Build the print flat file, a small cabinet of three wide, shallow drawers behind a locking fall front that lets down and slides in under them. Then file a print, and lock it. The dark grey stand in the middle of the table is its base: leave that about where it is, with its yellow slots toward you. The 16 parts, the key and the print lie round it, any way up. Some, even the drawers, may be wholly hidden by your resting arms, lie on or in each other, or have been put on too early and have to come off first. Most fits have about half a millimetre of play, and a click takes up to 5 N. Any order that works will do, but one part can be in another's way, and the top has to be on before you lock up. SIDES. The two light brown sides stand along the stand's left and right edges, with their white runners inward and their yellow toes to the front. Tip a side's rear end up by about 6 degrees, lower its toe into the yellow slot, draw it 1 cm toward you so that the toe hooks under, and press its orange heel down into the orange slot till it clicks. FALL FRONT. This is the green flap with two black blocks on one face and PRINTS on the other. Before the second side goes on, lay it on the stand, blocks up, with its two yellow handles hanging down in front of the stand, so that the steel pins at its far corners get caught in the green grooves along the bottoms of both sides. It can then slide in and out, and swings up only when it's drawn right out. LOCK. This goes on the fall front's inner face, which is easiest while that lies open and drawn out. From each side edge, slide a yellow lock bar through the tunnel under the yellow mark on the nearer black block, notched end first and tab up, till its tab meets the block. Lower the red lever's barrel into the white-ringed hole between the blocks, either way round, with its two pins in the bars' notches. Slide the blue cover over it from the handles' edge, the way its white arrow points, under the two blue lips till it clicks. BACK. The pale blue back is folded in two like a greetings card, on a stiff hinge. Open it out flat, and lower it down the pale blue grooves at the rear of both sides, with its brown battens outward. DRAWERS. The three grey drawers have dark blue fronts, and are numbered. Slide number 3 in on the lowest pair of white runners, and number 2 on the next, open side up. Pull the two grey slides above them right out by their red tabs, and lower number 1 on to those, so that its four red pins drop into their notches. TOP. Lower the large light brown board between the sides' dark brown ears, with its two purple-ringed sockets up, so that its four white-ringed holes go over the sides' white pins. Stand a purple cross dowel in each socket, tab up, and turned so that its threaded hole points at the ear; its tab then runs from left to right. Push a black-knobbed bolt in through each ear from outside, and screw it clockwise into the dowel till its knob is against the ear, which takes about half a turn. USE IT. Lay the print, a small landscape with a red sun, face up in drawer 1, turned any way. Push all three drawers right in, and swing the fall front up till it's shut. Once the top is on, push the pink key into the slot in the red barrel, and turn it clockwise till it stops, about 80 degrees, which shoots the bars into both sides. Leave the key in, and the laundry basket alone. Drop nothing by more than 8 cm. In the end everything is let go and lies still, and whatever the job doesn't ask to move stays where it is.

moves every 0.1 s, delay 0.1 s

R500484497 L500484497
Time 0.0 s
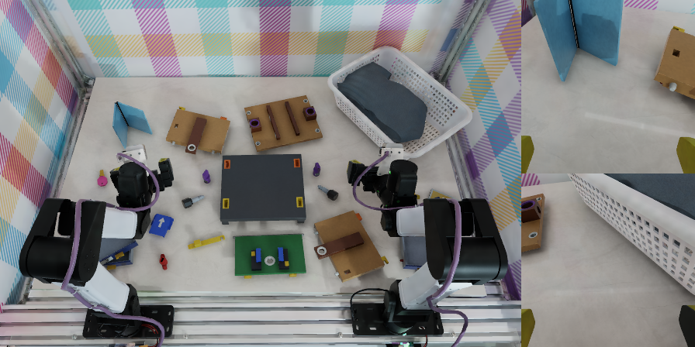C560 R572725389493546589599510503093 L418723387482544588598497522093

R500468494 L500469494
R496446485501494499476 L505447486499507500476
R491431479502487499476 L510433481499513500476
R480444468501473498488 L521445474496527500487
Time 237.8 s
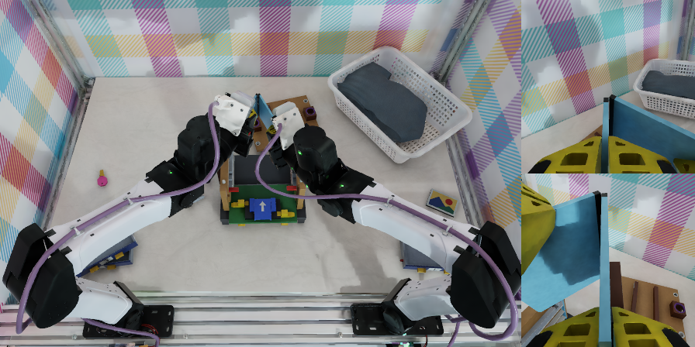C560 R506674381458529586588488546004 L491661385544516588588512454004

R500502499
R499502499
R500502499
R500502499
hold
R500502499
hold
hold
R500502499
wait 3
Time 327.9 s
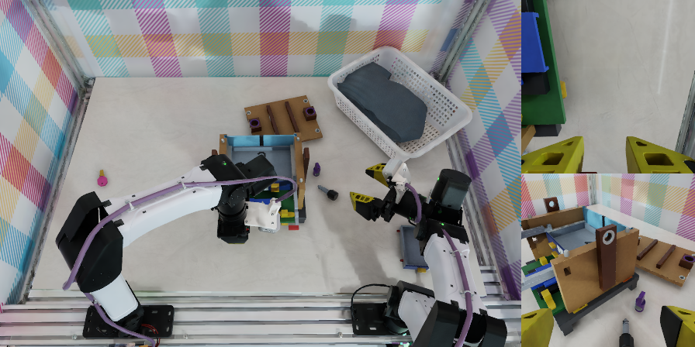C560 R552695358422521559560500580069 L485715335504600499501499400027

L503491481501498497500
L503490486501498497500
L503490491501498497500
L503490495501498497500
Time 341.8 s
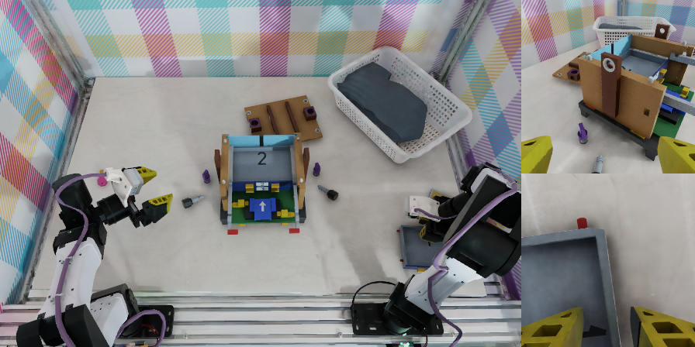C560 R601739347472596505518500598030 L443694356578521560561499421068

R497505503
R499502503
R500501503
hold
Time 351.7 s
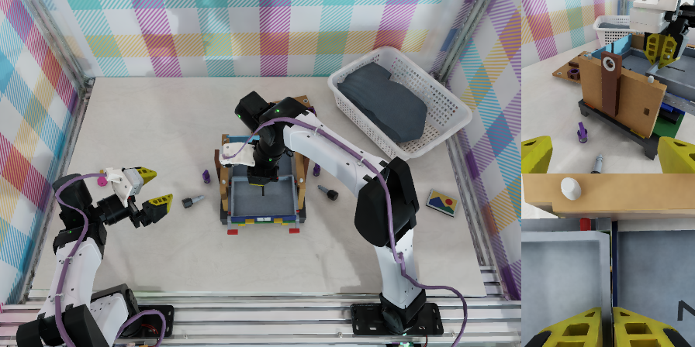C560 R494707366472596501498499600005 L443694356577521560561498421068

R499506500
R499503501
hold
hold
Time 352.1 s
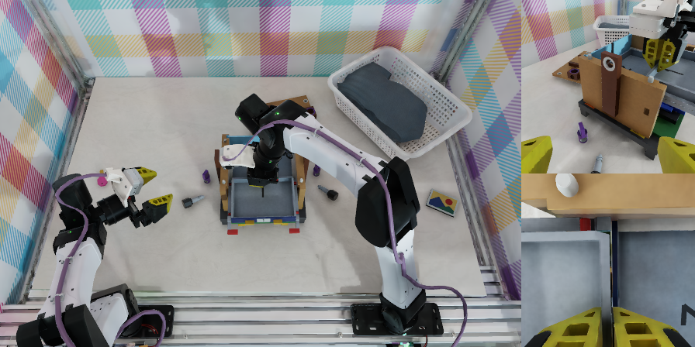C560 R494709366471596501498499600005 L443694356577521560561498421068

hold
hold
R500503499
R500503499
R500503499
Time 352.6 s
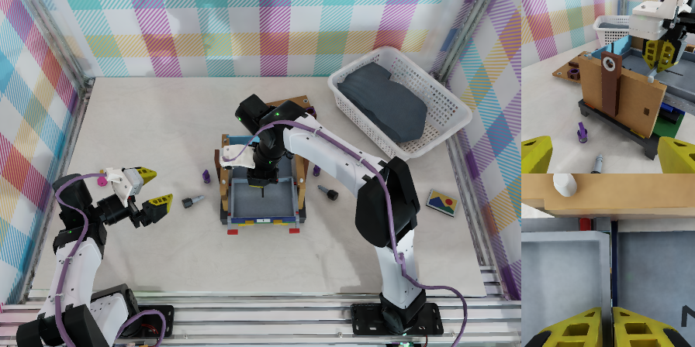C560 R494709366471596501498498600005 L443694356577521560561498421068

R500503499
R500504499
R500504499
R500503499
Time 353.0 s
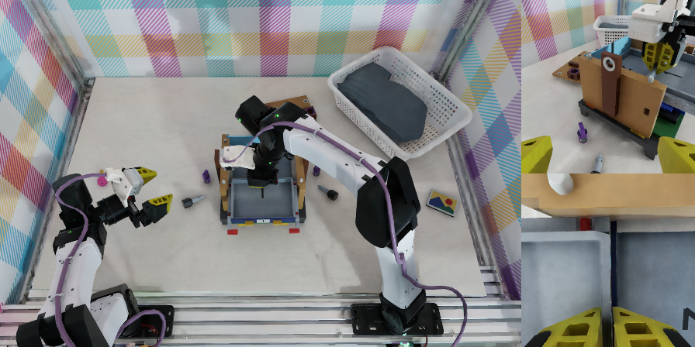C560 R494710366471596501498498600005 L443694356577521560561498421068

R501502499
R501502499
R501502499
R500503499
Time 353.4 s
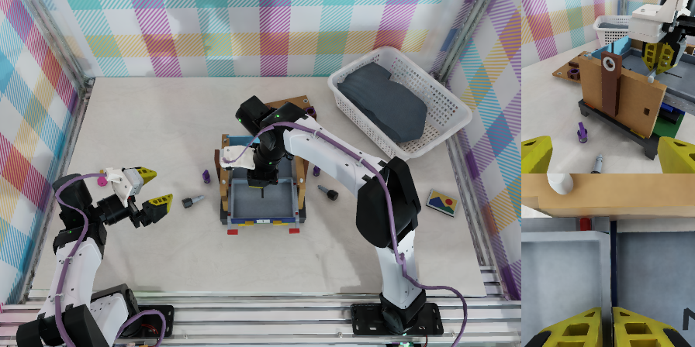C560 R494710366471596502499498600005 L443694356577521560561498421068

R500503499
R500502499
R500502499
R500502499
R500502499
R500502499
R500502499
R500502499
R500502499499500500524
R500502499499500500524
R500501500499500500517
hold
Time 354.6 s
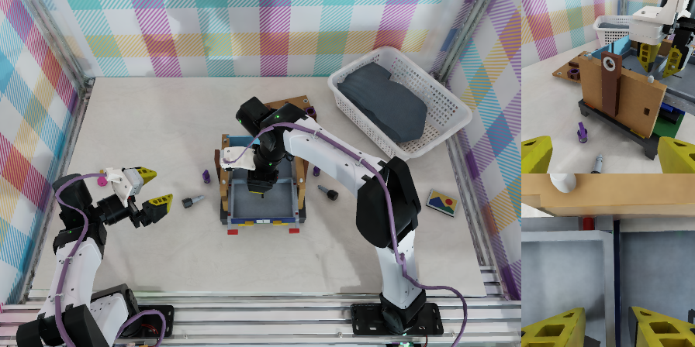C560 R494711366471596500499499600027 L443694356577521560561498421068

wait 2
R501491501
R502481501
R502475502
R503474501
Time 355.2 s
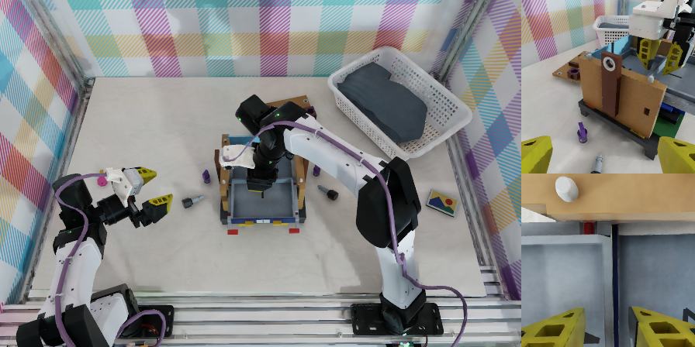C560 R493706367469595502499497600027 L443694356577521560561498421068

R505485498
R505494496
R505500496498499497500
R504501498
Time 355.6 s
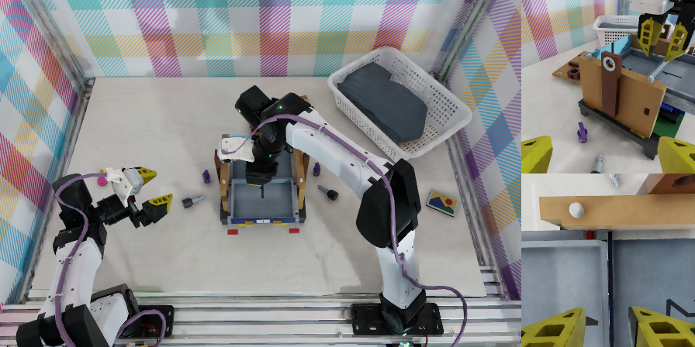C560 R493702366469595502499497600027 L443694356577521560561498421068

R502500499
R502500499
hold
hold
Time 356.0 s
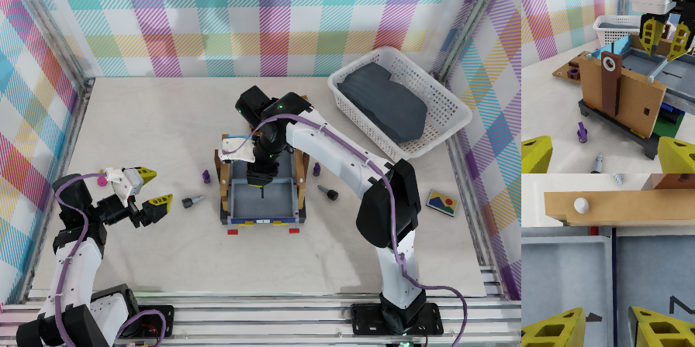C560 R494702366469595501499498600027 L443694356577521560561498421068

R501503501
R501503501
R500503501
R500502501
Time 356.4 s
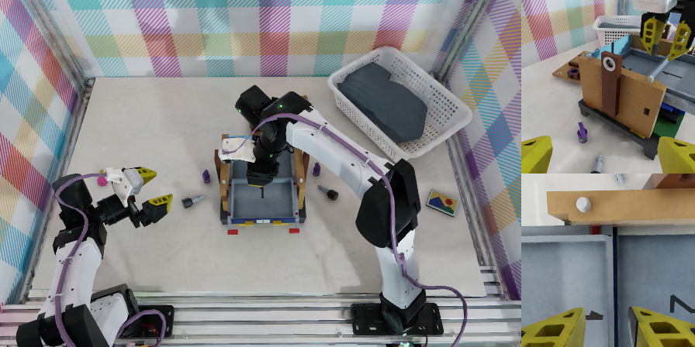C560 R494702366470595501498499600027 L443694356577521560561498421068

hold
hold
hold
R504485501501503499540
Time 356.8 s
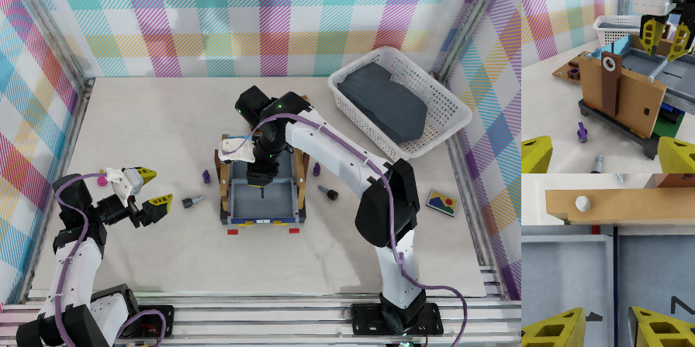C560 R494702366470595501498499600027 L443694356577521560561498421068

R508470501500505498540
R521457502498516497533
R535455500495526495514
R552474497491538492507
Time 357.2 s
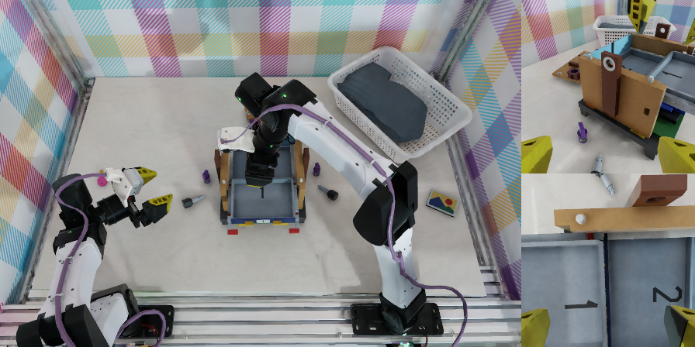C560 R495690368468595505506497600080 L443694356577521560561498421068

R560488495489545490500
R563494493490550491500
R563491493493552493500
R561489495496553494500
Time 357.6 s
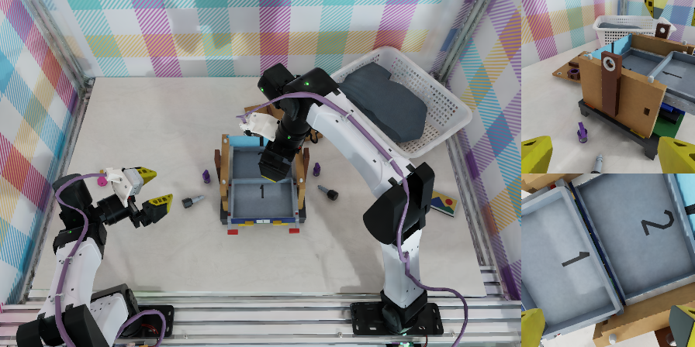C560 R512690367480598504548506588080 L443694356577521560561498421068

R560489497497553494500
R559492497497553494500
R560495496497553494500
R561495495499553495500
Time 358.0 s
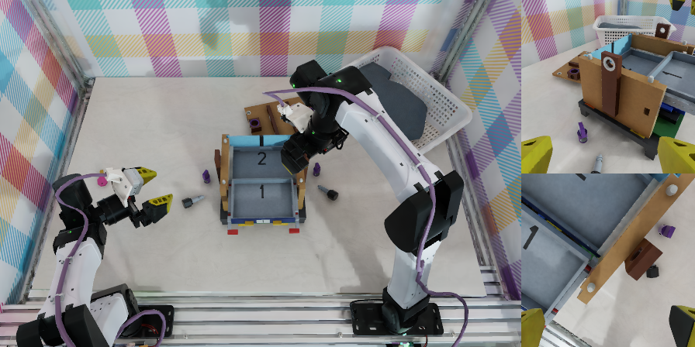C560 R529689368488599507584506554080 L443694356577521560561498421068

R561494494502553496500
R560493495503553496500
R558492497505553496500
R558494499505553496500
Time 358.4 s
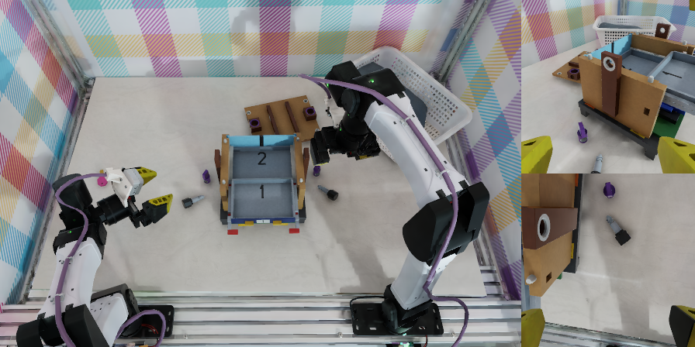C560 R546688367496600509600503506080 L443694356577521560561498421068

R558496498505553495500
R559496498506553495500
R558495498507553495500
R559495497508553494500
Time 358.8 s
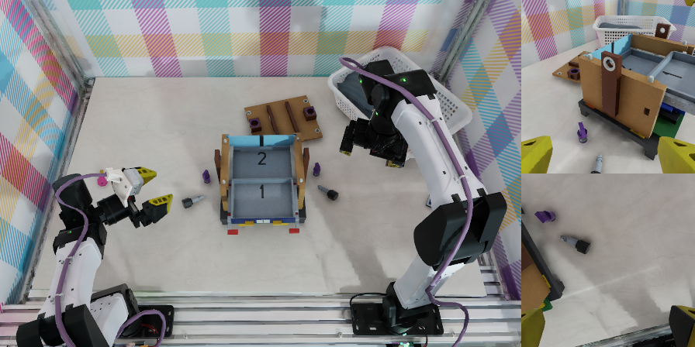C560 R563688367504600509590500456080 L443694356577521560561498421068

R558495498508552494500
R559495498509552493500
R559495498509552493500
R559495498510552492500
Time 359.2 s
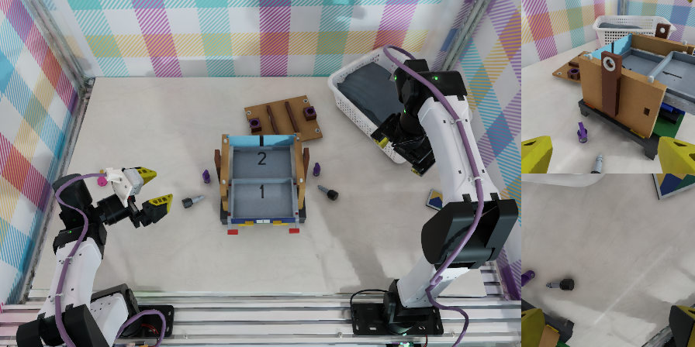C560 R579688367512599508557499418080 L443694356577521560561498421068

R559495498510552492500
R559497500510552491500
R560499502510553490500
R560510504506552489500
